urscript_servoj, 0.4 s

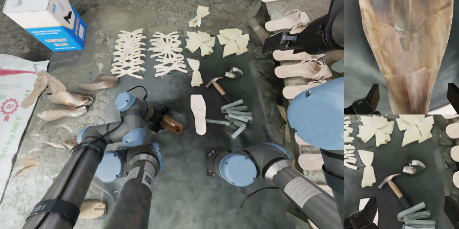R joints -73 -55 -113 -76 82 16, 379 -317 410, 46 -2 -89, -4 -100 0, 88. L joints -78 -67 -157 -57 64 -47, 214 40 36, -8 -46 -88, 88 -45 15, 88. Camera 88 -3 751, 23 2 -97, 2 -100 -2
servoj([-1.2816, -0.9580, -1.9755, -1.3190, 1.4249, 0.2723]) # right
rq_move(0) # right
servoj([-1.3620, -1.1733, -2.7432, -1.0007, 1.1240, -0.8202]) # left
rq_move(0) # left

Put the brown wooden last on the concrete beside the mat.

servoj([-1.3616, -1.1672, -2.7473, -1.0003, 1.1224, -0.8293]) # left
rq_move(158) # left
